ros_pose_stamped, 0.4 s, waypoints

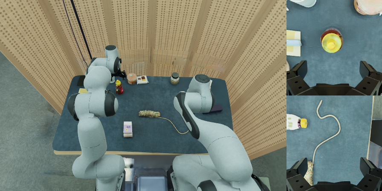R 328 -248 313, -1 0 -100, -100 -1 1, 85. L 670 235 204, 0 0 -100, 4 -100 0, 85. Camera -150 32 1229, 55 0 -84, 0 -100 0
right_pose: {position: {x: 0.3284, y: -0.2475, z: 0.3132}, orientation: {x: 0.710, y: -0.704, z: -0.002, w: 0.005}}
right_gripper: {position: 0.0849}
left_pose: {position: {x: 0.6705, y: 0.2351, z: 0.2042}, orientation: {x: 1.000, y: 0.018, z: 0.002, w: 0.001}}
left_gripper: {position: 0.0849}

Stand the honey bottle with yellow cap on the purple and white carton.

left_pose: {position: {x: 0.6930, y: 0.2396, z: 0.1960}, orientation: {x: 1.000, y: 0.015, z: 0.001, w: 0.001}}
left_gripper: {position: 0.0848}
